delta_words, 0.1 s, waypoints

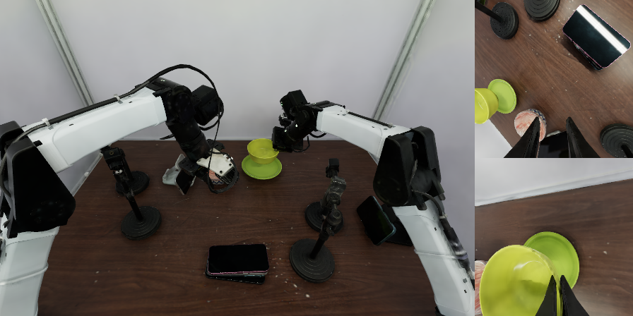R 142 482 644, -27 83 49, 96 27 6, 6. L -55 411 415, 35 94 -1, -68 25 -69, 33. Camera 583, 0 63 77, 100 0 0

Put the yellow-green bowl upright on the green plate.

R right 9 down 11 away 3 tipnear 2 cw 3 tipright 1 close 6 L ccw 1 open 1
